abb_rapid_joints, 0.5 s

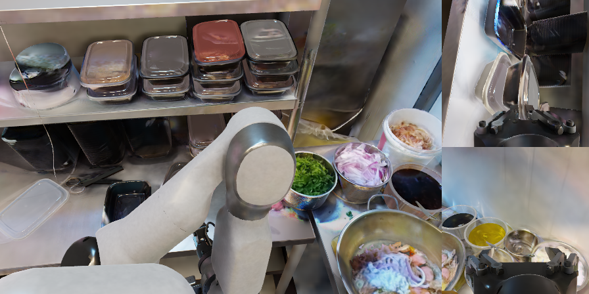R joints -87 -36 52 95 120 -25 1, 662 -319 302, 79 21 -58, 28 -96 2, 88. L joints 112 91 -56 -138 -15 13 84, 206 369 111, 2 92 -38, 0 38 92, 9. Camera 106 -73 922, 25 60 -76, 92 -39 0
T_ROB_R: MoveAbsJ [-86.5,-35.9,51.5,94.7,120.1,-24.9,0.9], vmax, fine, tool0;
T_ROB_R: g_MoveTo 87.8;
T_ROB_L: MoveAbsJ [112.2,91.1,-56.3,-137.7,-15.4,12.6,83.7], vmax, fine, tool0;
T_ROB_L: g_MoveTo 9.1;

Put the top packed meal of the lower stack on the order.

T_ROB_L: MoveAbsJ [114.6,90.7,-57.0,-136.8,-14.9,13.8,83.7], vmax, fine, tool0;
T_ROB_L: g_MoveTo 32.5;
